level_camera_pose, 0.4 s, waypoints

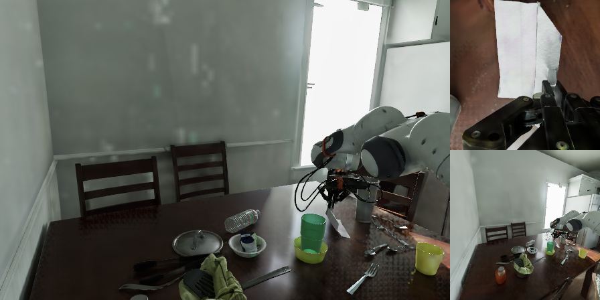R 470 486 1154, 0 98 19, -99 -2 10, 9. Camera 592, 1 22 98, 100 -3 0
R617621538500598519401498510009

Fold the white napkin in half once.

R619606535502599517401500511000
